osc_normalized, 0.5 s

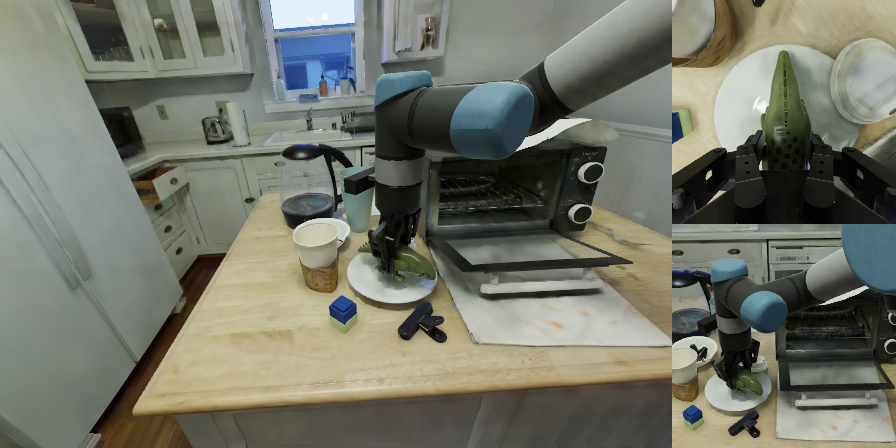R 637 83 57, 0 0 -100, 14 -99 0, 41. Camera 377 410 350, 71 -53 -46, -63 -78 -7

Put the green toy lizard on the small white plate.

[0.001, -0.001, -0.038, 0.000, 0.000, 0.010, 0.99]
